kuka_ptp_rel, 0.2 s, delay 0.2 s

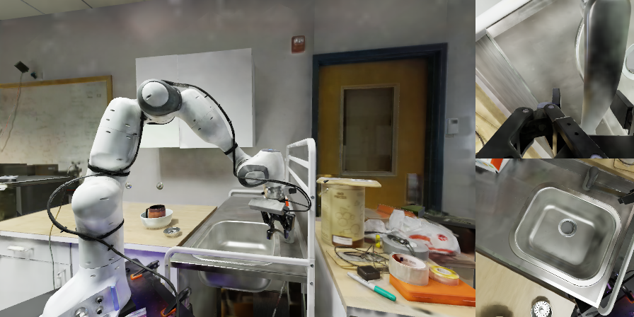R joints -18 16 -13 -124 19 149 -49, 532 -296 94, 22 1 -98, -5 100 0, 56. Camera -138 -680 428, 74 67 -4, 67 -74 -1

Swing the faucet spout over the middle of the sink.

PTP_REL {A1 0.02, A2 -0.05, A3 0.01, A4 0.00, A5 -0.05, A6 -0.02, A7 0.07}
GRIP(56.7)
